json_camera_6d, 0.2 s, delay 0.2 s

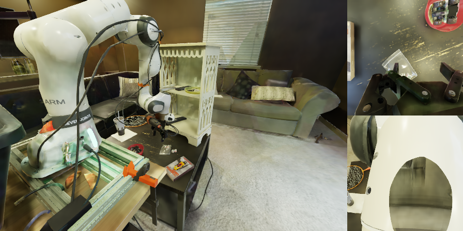R -113 170 1003, -17 91 37, -71 -38 60, 85. Camera 674, 0 -91 -41
{"arm": {"position": [-0.113, 0.170, 1.003], "rotation": [-0.684, 0.165, -0.710, -0.709, -0.376, 0.596], "gripper": 0.085}}

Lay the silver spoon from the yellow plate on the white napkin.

{"arm": {"position": [-0.068, 0.159, 1.016], "rotation": [-0.350, 0.425, -0.835, -0.937, -0.182, 0.300], "gripper": 0.085}}
